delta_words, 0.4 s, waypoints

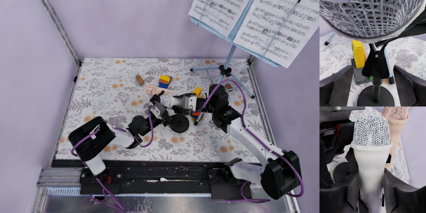R 57 719 441, -96 17 23, 9 -59 80, 35. L 59 795 446, 80 -17 57, 58 -1 -81, 64. Camera 989, -1 87 50, 100 1 0

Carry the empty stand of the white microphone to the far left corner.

R close 35 L right 1 up 3 near 1 tipaway 1 tipright 1 close 9
